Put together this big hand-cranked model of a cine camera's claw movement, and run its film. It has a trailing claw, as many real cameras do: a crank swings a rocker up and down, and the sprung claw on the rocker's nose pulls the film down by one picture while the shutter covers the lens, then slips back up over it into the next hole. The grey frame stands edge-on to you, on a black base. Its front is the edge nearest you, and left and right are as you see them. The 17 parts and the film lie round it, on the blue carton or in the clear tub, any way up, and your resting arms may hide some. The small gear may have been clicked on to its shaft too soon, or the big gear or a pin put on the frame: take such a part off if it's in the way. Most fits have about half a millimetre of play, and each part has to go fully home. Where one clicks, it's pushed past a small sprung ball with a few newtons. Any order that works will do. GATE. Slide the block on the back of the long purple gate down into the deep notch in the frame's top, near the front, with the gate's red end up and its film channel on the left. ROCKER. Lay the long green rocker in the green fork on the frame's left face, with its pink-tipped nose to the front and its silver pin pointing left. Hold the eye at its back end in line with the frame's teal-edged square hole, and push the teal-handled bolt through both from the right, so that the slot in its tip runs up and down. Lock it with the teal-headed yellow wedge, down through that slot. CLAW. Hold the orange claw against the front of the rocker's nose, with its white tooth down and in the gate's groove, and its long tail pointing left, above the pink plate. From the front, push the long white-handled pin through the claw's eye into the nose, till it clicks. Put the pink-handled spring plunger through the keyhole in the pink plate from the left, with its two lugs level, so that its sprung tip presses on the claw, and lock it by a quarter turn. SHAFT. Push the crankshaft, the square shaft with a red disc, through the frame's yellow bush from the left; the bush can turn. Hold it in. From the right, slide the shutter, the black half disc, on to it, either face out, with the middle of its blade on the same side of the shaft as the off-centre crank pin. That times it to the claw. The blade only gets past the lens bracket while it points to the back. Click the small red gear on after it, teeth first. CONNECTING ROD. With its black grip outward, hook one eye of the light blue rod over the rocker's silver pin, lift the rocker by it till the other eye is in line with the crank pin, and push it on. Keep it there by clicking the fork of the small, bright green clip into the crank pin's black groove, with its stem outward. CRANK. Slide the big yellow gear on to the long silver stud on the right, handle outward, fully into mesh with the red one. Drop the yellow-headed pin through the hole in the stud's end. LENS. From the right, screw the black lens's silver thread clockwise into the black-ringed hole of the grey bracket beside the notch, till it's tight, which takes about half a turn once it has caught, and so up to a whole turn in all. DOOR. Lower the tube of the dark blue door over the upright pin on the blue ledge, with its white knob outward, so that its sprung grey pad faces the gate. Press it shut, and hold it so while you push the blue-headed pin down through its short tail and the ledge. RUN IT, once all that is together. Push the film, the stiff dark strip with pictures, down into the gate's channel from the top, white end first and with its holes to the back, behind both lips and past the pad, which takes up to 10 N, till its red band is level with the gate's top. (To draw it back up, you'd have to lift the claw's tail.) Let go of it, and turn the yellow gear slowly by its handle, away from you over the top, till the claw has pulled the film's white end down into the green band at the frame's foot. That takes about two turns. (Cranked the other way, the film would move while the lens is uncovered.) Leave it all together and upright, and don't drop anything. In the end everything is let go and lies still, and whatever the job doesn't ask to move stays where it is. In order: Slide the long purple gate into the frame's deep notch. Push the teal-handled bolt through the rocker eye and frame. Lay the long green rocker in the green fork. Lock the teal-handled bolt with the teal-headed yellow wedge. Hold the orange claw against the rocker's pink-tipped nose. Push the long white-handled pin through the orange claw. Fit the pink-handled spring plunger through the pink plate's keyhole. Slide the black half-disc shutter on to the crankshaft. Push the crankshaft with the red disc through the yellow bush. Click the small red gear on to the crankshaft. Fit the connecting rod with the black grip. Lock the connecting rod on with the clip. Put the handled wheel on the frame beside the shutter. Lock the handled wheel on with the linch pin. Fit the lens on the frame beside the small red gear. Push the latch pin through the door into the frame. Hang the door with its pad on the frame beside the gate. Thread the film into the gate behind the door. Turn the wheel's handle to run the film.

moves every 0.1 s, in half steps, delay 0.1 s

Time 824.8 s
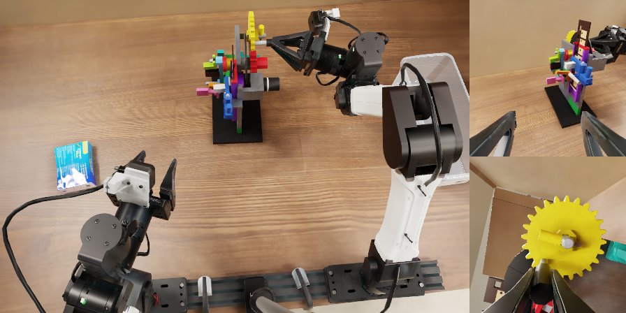C569 R518668381404493529499597523015 L465661312527514595596500473057

R505474528504506500500
R504476532504506500500
R505482526504506500500
R507486528504508500500
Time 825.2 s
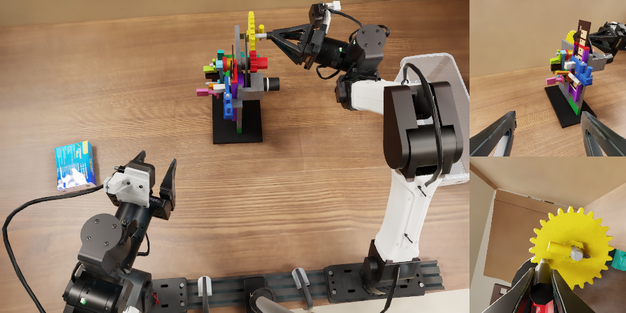C569 R518665384405492529499597523015 L465661312527514595596500473057

R508488532504508500500
R508488534504508502500
R508492536504508502500
R508494540504508500500
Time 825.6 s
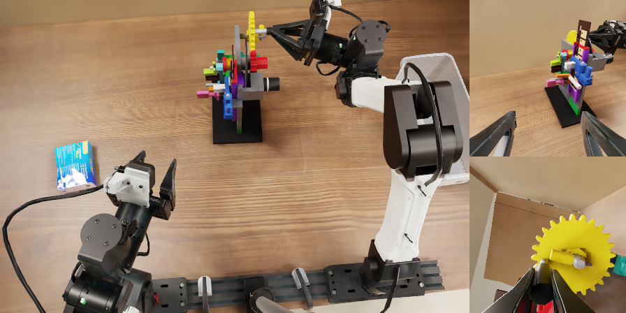C569 R518664386405492530499597523015 L465661312527514595596500473057

R508496536502508500500
R508498534502506500500
R506502536
R504506538502504500500
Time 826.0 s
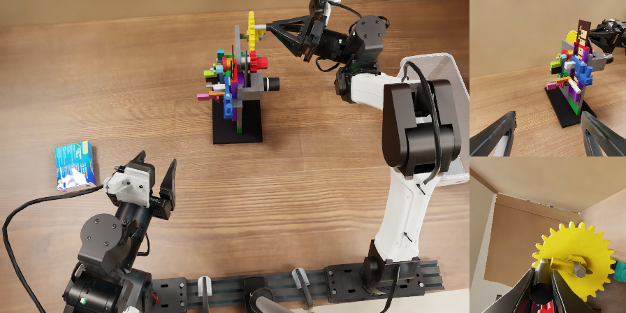C569 R517664388405492530499597523015 L465661312527514595596500473057

R504508538502502500500
R502512538
R502516540
R504520542498506500500
